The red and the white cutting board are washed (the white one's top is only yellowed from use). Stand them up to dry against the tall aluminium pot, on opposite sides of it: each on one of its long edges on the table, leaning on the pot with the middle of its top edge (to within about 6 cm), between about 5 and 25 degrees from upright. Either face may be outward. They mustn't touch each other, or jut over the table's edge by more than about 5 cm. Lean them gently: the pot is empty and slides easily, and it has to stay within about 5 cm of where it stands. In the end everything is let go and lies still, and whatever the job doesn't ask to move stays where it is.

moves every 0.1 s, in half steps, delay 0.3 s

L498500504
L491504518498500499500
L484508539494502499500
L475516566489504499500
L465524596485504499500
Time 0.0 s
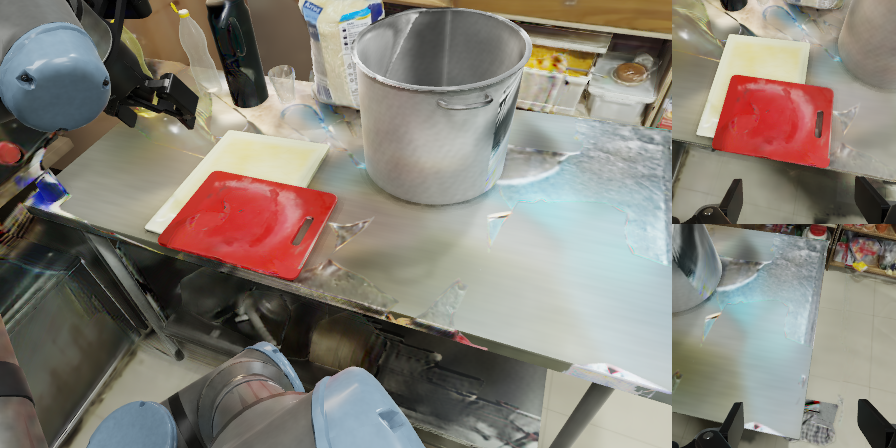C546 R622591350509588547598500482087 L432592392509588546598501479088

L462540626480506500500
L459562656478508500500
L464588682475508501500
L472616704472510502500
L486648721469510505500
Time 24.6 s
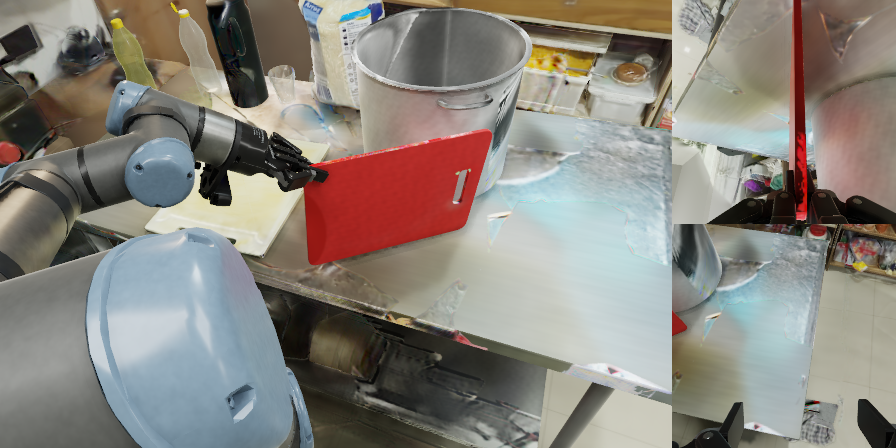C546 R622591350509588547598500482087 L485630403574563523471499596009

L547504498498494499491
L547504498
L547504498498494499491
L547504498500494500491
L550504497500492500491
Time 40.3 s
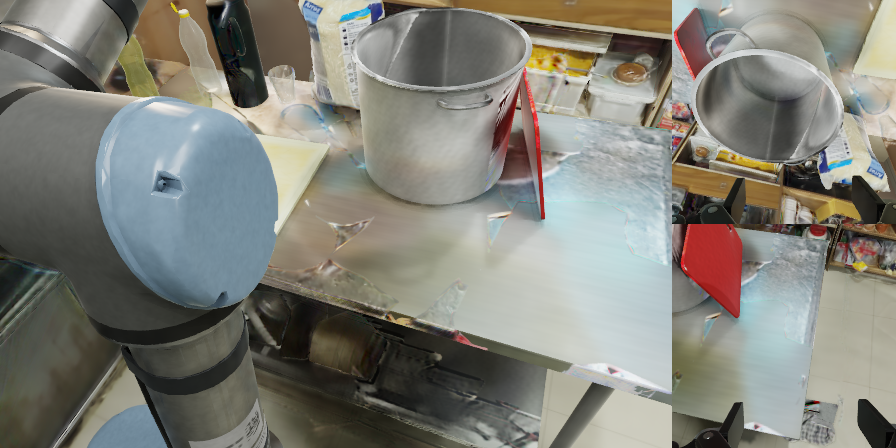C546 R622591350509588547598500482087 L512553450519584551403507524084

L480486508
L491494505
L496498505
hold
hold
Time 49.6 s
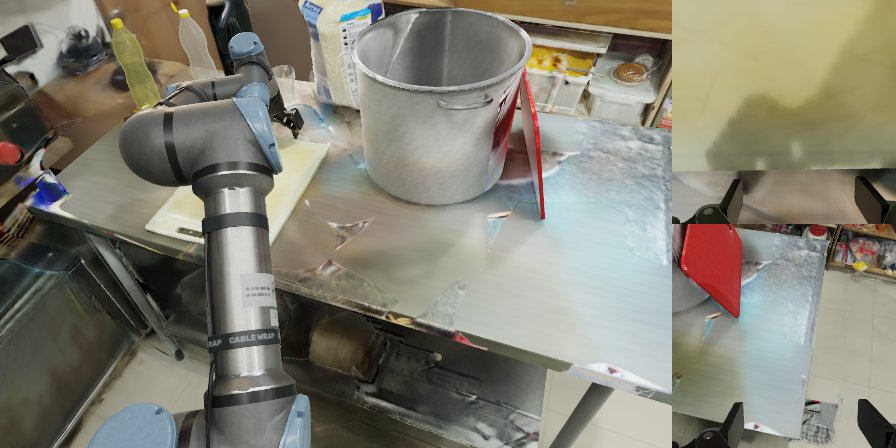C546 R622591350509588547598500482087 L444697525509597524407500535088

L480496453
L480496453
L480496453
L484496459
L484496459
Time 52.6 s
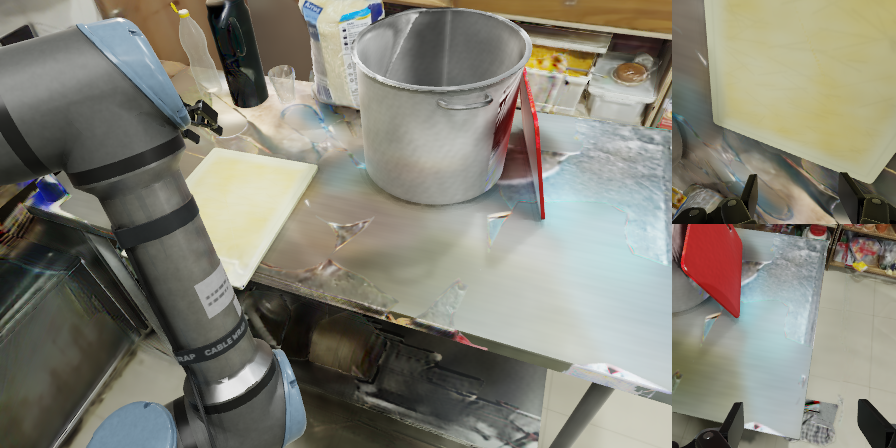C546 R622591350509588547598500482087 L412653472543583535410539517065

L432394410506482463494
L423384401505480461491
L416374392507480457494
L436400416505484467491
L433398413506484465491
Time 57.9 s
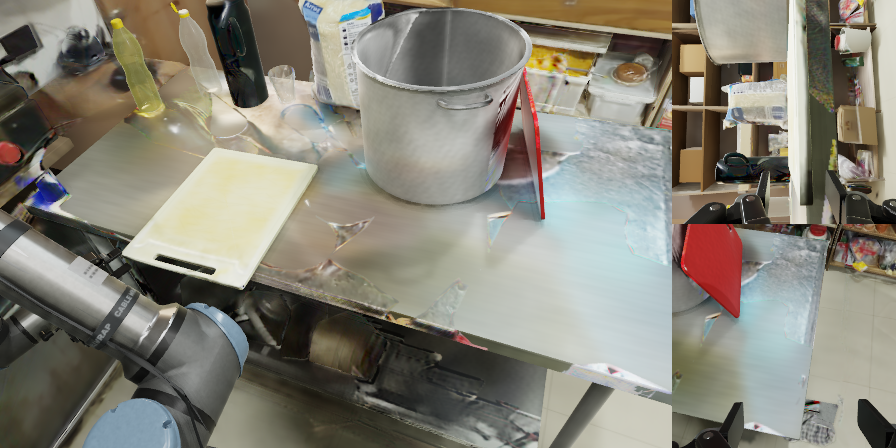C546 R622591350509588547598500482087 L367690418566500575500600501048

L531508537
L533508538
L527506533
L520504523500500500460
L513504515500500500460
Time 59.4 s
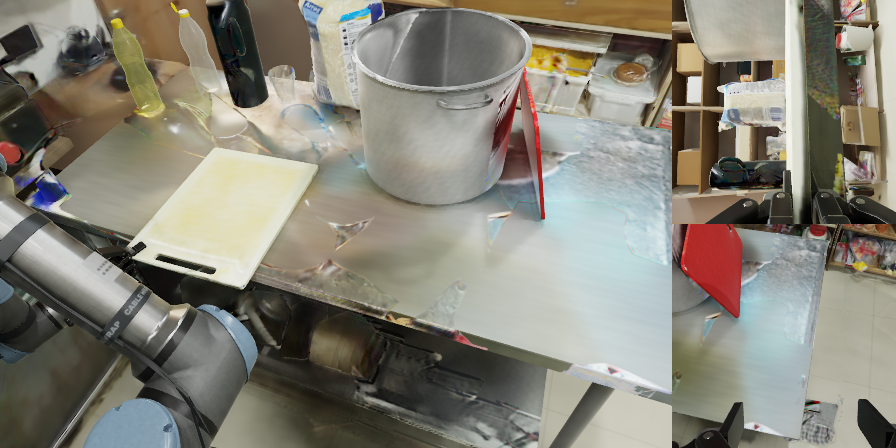C546 R622591350509588547598500482087 L374692426565500576499600501013

hold
L507456490504502515490
L517414479510502529490
L532378466514504544490
L546354455516502554490
L563346446516502559490
L575344440516502561490
L563382452511500547490
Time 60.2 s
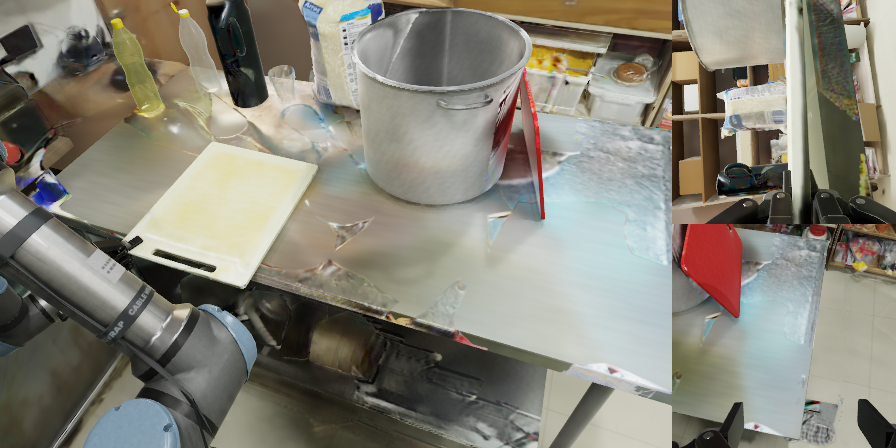C546 R622591350509588547598500482087 L376681423566505575487599505013

L570386451511500547490
L579386451510500549490
L592380451507502554490
L604376448507502561490
L612378451506504563490
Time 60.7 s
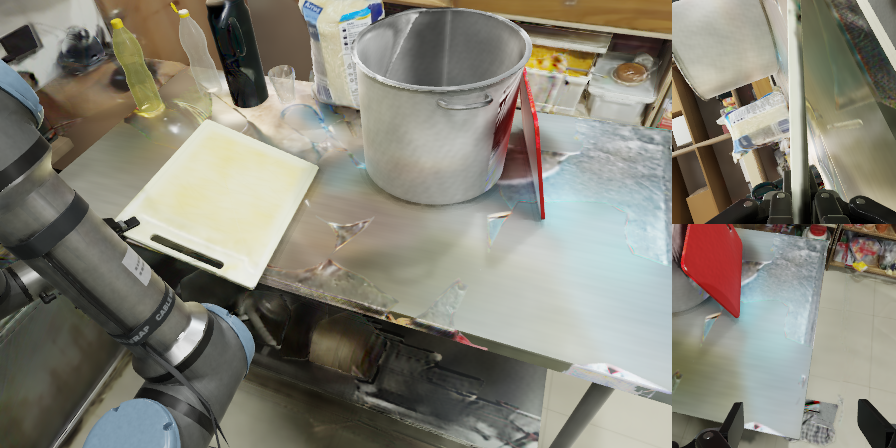C546 R622591350509588547598500482087 L386661416563518575461591512013

L616384456505506564490
L617392463504508566490
L617398469504510566490
L611408475504512566490
L604414481502516565490
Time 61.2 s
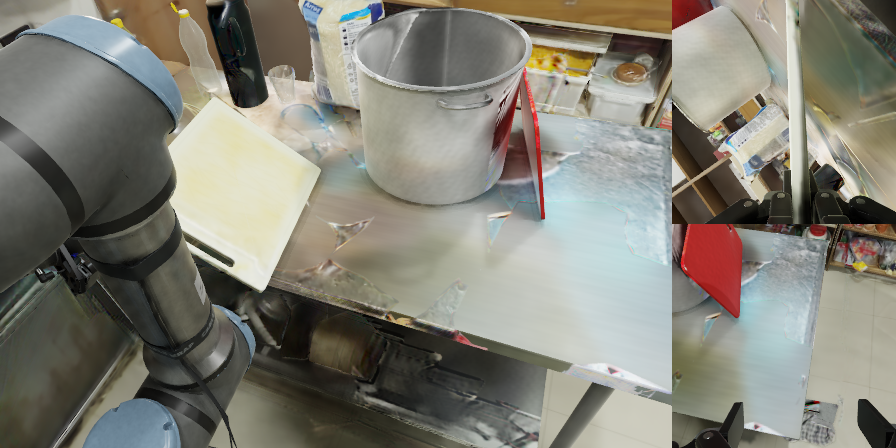C546 R622591350509588547598500482087 L402642409557534575435574516013

L595424487503518563490
L588432493503522563490
L577440497504524562490
L567446499504526562490
L547460500505520546490
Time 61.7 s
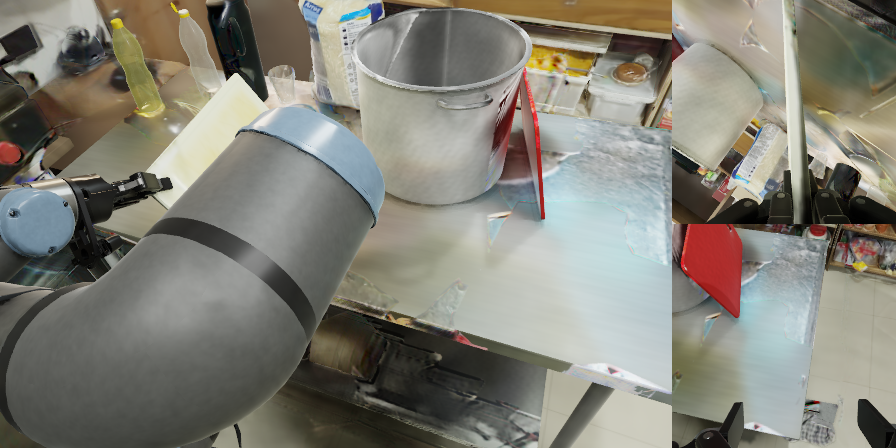C546 R622591350509588547598500482087 L417629405548551571415548522013

L530472501502514532490
L516482503502508519490
L508490502502504510490
L504494502502502505490
L501496503
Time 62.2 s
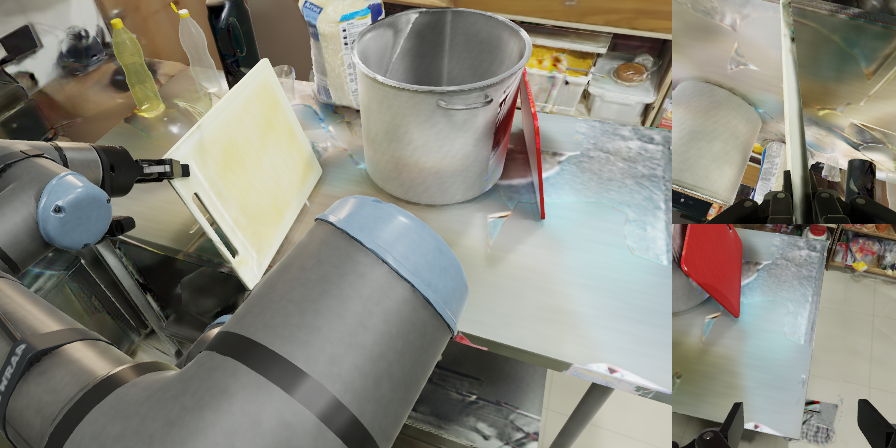C546 R622591350509588547598500482087 L425623405541562567409526532013

hold
hold
hold
hold
hold
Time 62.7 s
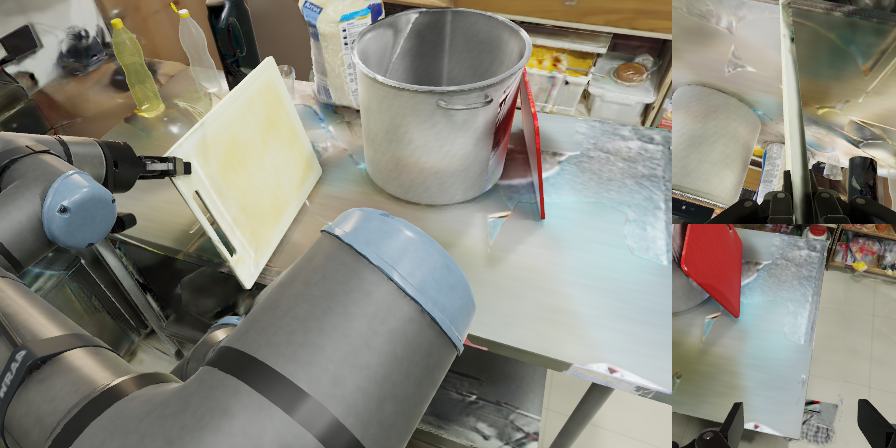C546 R622591350509588547598500482087 L426623405540562567409523533013

hold
L511500505500500500490
L519498511501500503490
L529498518502498505490
L536498522501498507490
L540500523501498507490
L542498524503498508490
L543498525503498508490
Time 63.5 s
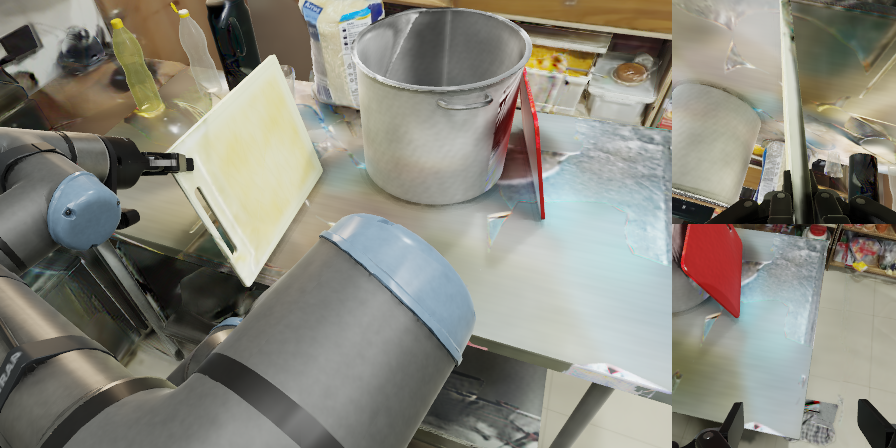C546 R622591350509588547598500482087 L428622407539562568408522533013

L535500519501498507490
L535500519501496507490
L535502519501496507490
L536502522501496507490
L540502523503496508490
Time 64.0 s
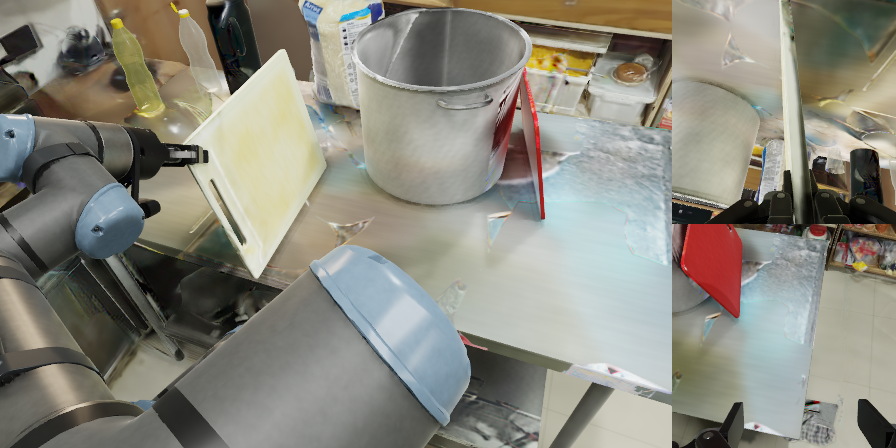C546 R622591350509588547598500482087 L434621411536563569407518532013

L542502524503496508490
L542502524503496508490
L542502524503496508490
L533502518501496507490
L533502520501496507490
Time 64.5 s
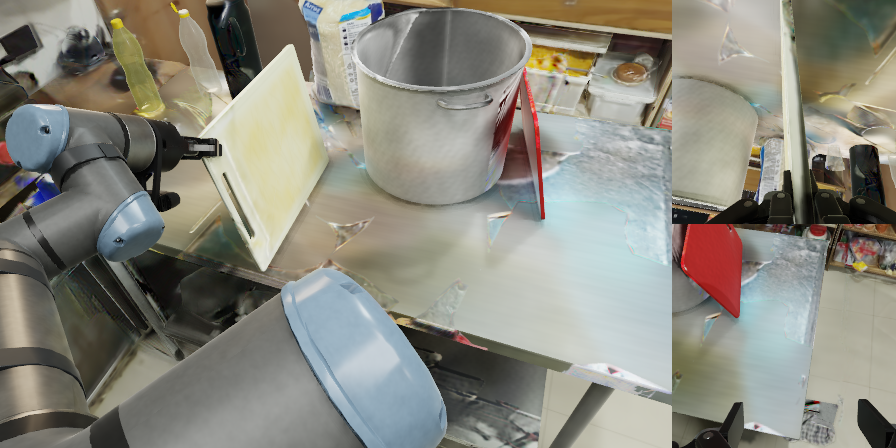C546 R622591350509588547598500482087 L439621414532563571406513530013

L534502521501496507490
L536502522501496507490
L539500525503496508490
L539500525503496508490
L541500526502494510490
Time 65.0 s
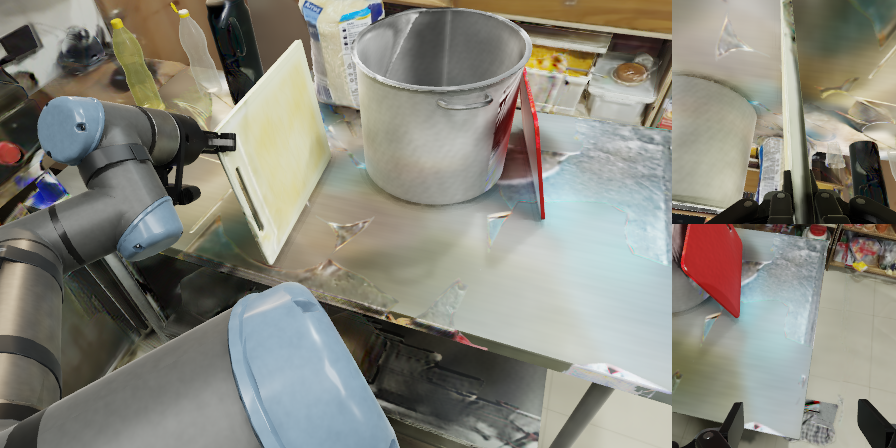C546 R622591350509588547598500482087 L444621418528564572405510529013

L541500526502494510490
L533500520501496507490
L532500522501496507490
L532500522503496508490
L535500523503496508490
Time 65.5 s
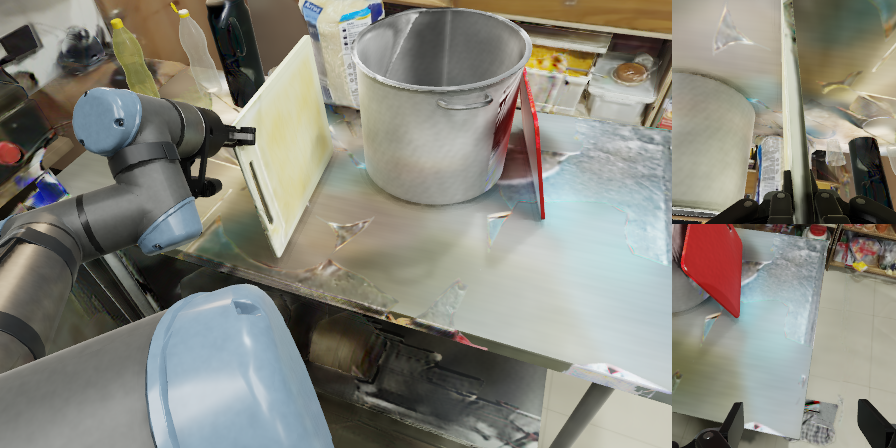C546 R622591350509588547598500482087 L450621421524564573404505527013

L537500524503496508490
L539500525503496508490
L541500526503496508490
L541500526502496510490
L532500522501496507490
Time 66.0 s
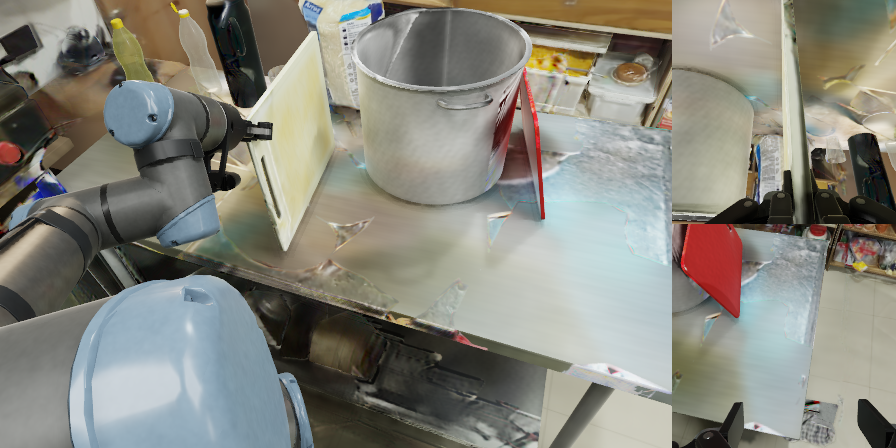C546 R622591350509588547598500482087 L456621425520564574403502525013

L532500522501496507490
L532500522503496508490
L535500523503496508490
L537502524503496508490
L539502525503496508490
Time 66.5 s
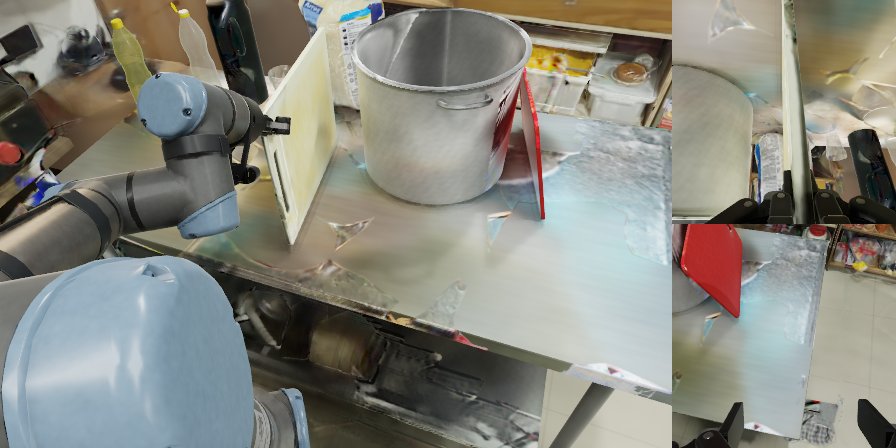C546 R622591350509588547598500482087 L461621428516564575403498523013

L541502526502496510490
L541502526502496510490
L533500520501498507490
L532500522501498507490
L532502522501498507490
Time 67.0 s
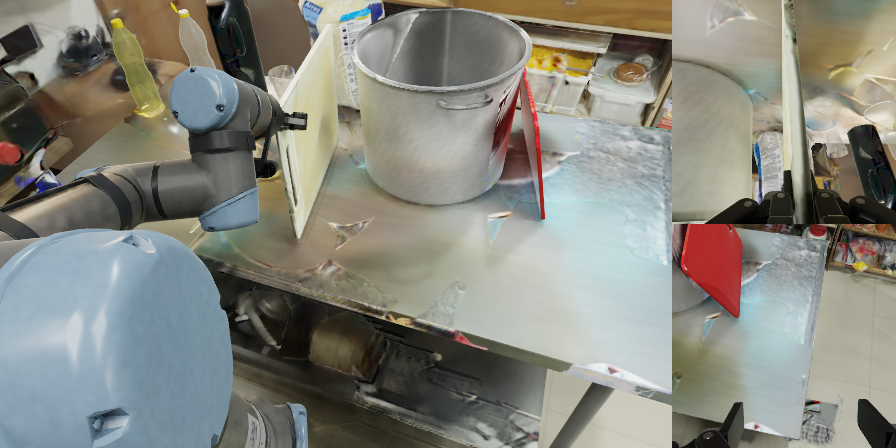C546 R622591350509588547598500482087 L467622432512564576403493521013

L535502523503498508490
L537502524503498508490
L539502525503498508490
L539502525503498508490
L537502524503498508490
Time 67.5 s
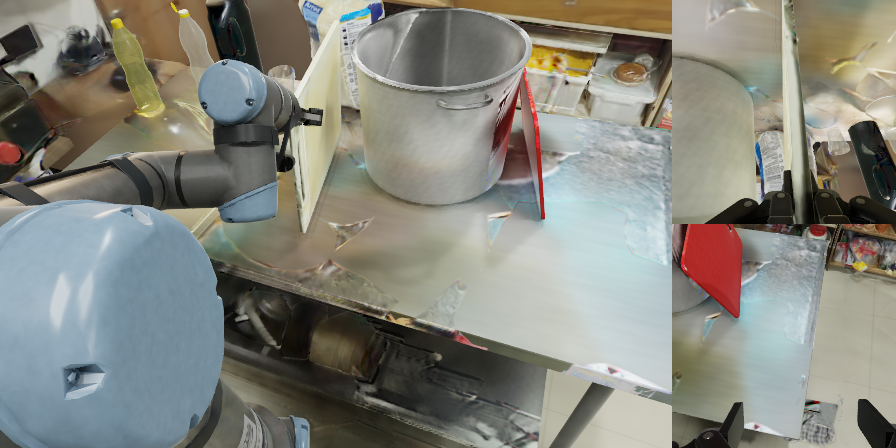C546 R622591350509588547598500482087 L472622436509564576403490521013

L532502522501498507490
L529502518501498507490
L527502517501498507490
L525502516502498505490
L524502516
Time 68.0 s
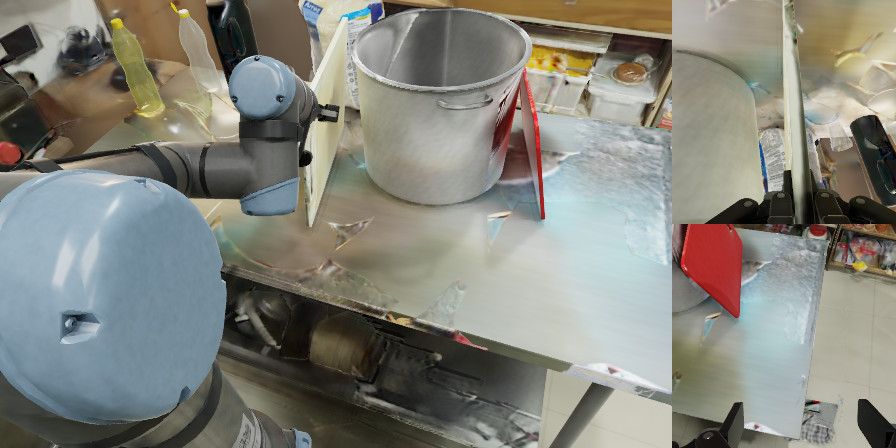C546 R622591350509588547598500482087 L478623439506564577403486520013

L522502515502500505490
L520502514
L516502512
L515502511
L514500509500500504490
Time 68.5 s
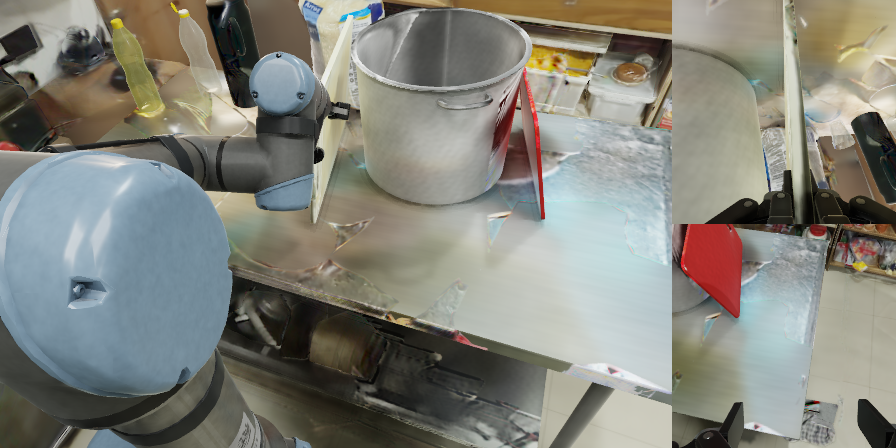C546 R622591350509588547598500482087 L481623442505563577403483519013

L514500509
L512500508
L510500507
L508502506
L508502506501498503490
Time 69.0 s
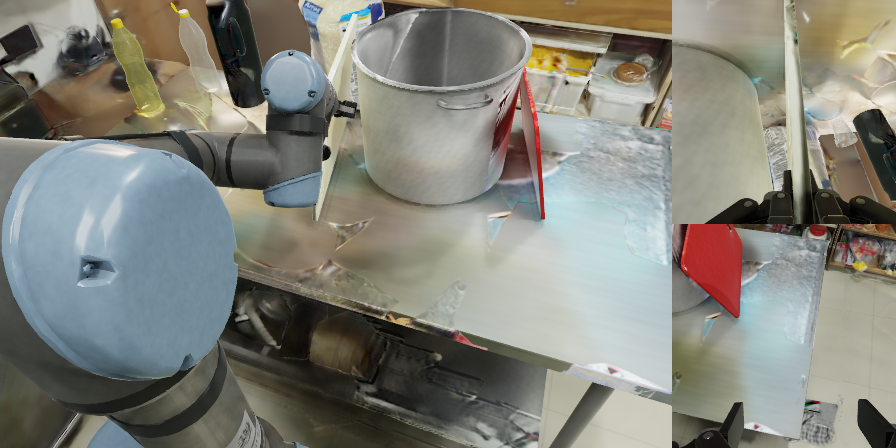C546 R622591350509588547598500482087 L484624443504563577404482520013

L506502505
L506500505
L506500505
L505498504
L505498504
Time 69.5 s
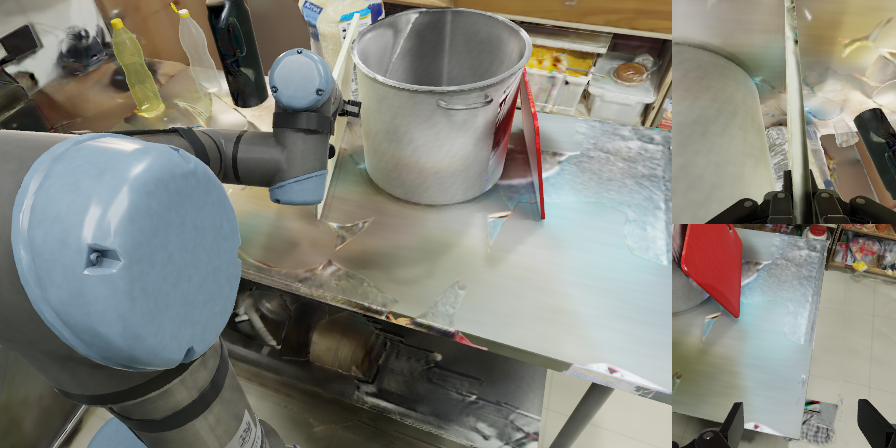C546 R622591350509588547598500482087 L485624444503563577404481519013

L505498503501500503490
L505500503
L507500503
L506500505
L505500504
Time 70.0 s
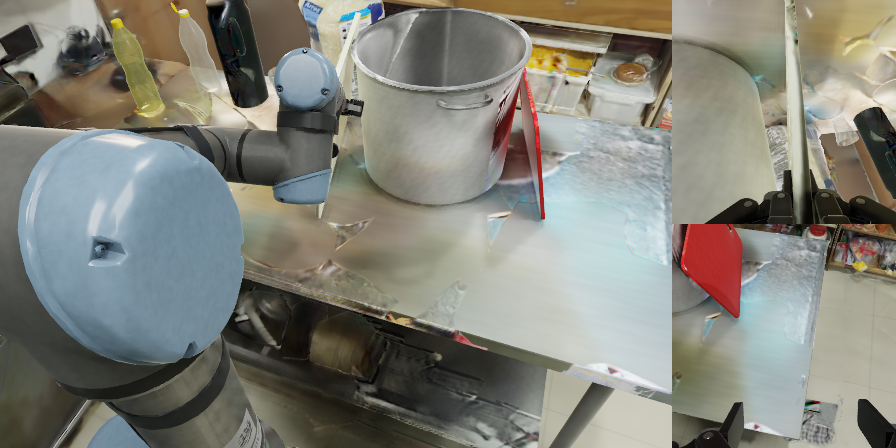C546 R622591350509588547598500482087 L486624445502563577404480519013

L503498504
hold
hold
hold
hold
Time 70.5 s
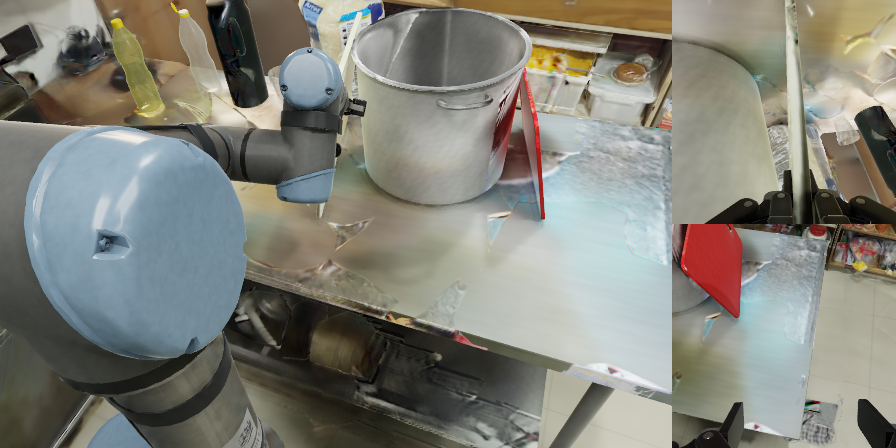C546 R622591350509588547598500482087 L487624445502563577404480519013

L500500500501500503539
L500500500502500501539
L500500500502500501539
L500500500500500500539
L501504498500500500531
L501506498497500501516
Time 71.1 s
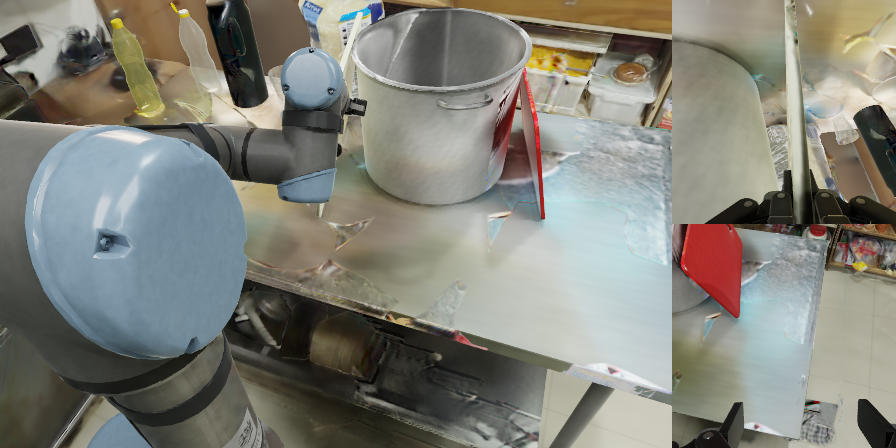C546 R622591350509588547598500482087 L487624446502563578404479519021

L501506498
L499506497
hold
hold
hold
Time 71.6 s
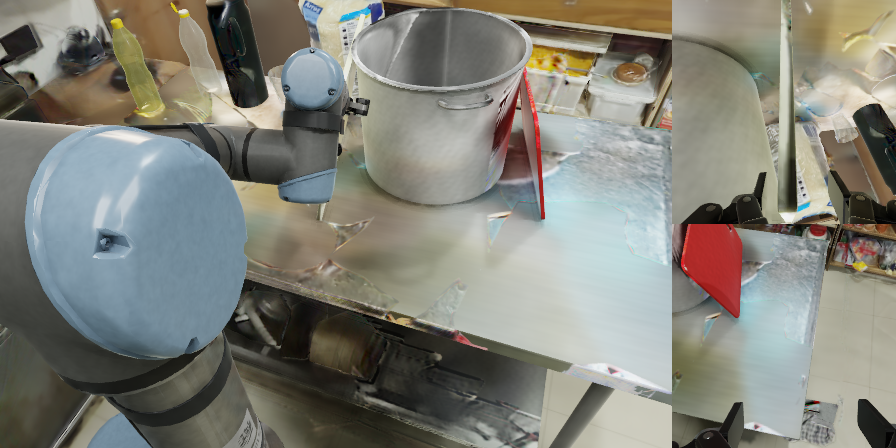C546 R622591350509588547598500482087 L487624445501563578404479519052

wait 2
L503462479
L508428460
L510396441
L515374427
L514364420
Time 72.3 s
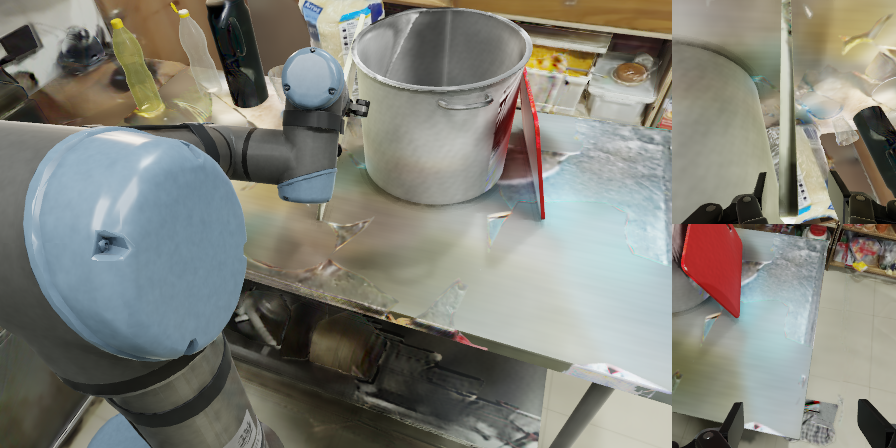C546 R622591350509588547598500482087 L487623444501564577404479519052

L515360416
L511390434
L509424453
L504456473
L502476486
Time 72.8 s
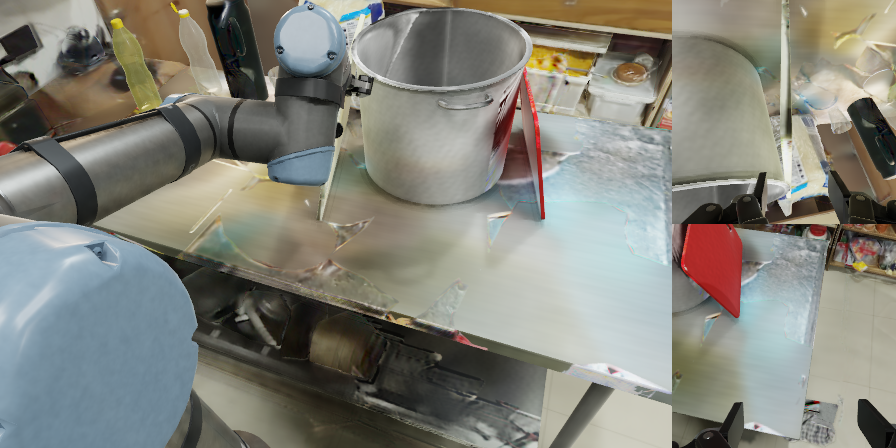C546 R622591350509588547598500482087 L489604433501563577404479519052

L501488494
L501492498
L501496498
hold
hold
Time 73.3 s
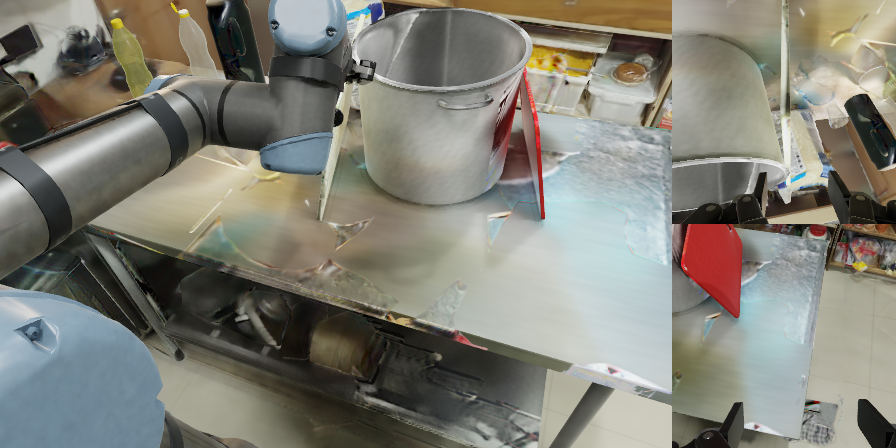C546 R622591350509588547598500482087 L490599430501563577404479519052

hold
hold
hold
hold
hold
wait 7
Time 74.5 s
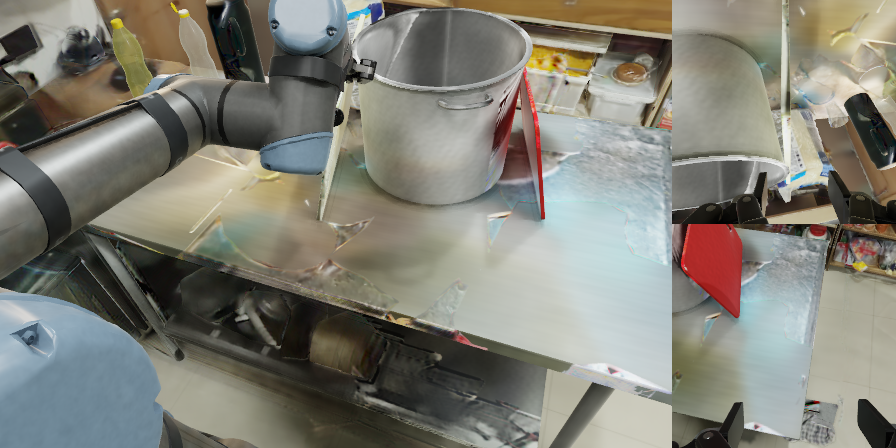C546 R622591350509588547598500482087 L490599430501563578404479519052

done
